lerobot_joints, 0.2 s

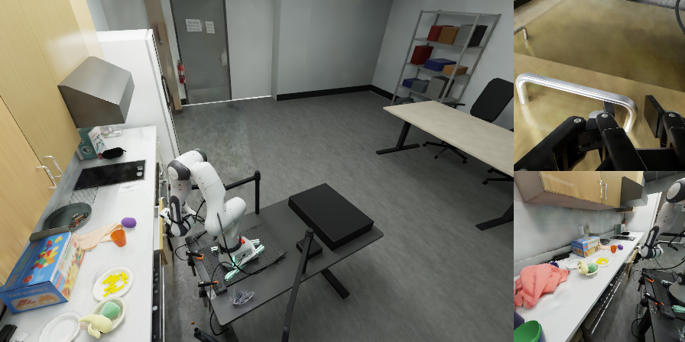R joints -66 30 7 -155 -8 208 -49, 281 -376 79, 31 -28 -91, 10 96 -26, 33. Camera 318 881 1377, -40 -71 -58, -87 49 0
{"j1.pos": -66.1, "j2.pos": 29.9, "j3.pos": 7.3, "j4.pos": -154.7, "j5.pos": -8.4, "j6.pos": 208.2, "j7.pos": -49.0, "grip.pos": 38}

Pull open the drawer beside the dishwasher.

{"j1.pos": -63.1, "j2.pos": 25.9, "j3.pos": 2.4, "j4.pos": -160.6, "j5.pos": -4.3, "j6.pos": 207.1, "j7.pos": -51.9, "grip.pos": 39}
